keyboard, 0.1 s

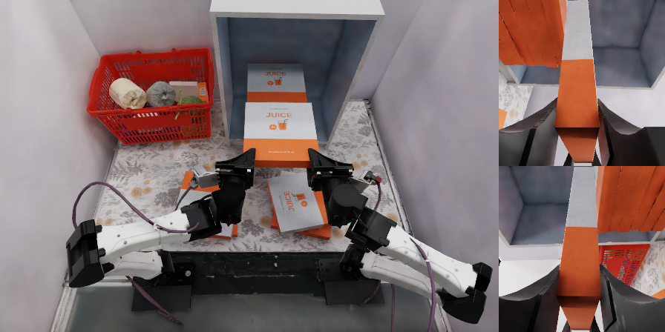R 174 638 416, -3 5 100, 0 100 -5, 35. L 1 640 419, 8 6 100, 1 -100 6, 35. Camera 962, 0 86 52, 100 0 0

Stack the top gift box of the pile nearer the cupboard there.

R> w3 x35 L> w3 x35
